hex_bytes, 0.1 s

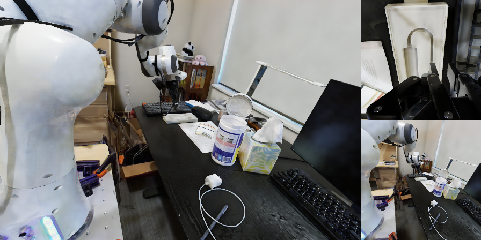R 19 386 1016, 24 96 11, -35 -2 94, 21. Camera 472, 6 43 90, 99 -13 0

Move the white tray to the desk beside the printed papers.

7FD8027FB8047FC7F7C5A
